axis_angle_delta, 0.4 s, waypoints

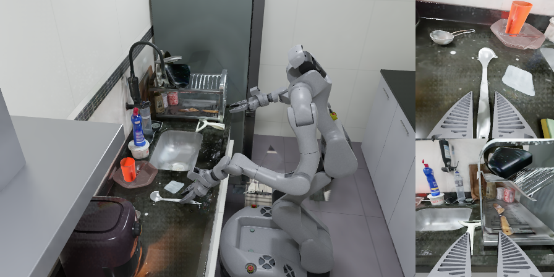R 334 -538 122, 93 4 -37, 4 -100 -2, 58. L 502 229 31, 67 -7 -74, 1 -100 10, 43. Camera 173 1565 1327, 13 -82 -56, -99 -15 0

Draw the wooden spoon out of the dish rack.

right position: 4.6 -6.8 -3.6; rotation: -0.08 -0.84 -0.53 11.0; gripper: 6.0
left position: -3.6 -0.2 5.1; rotation: -0.17 -0.85 -0.51 2.6; gripper: 4.6
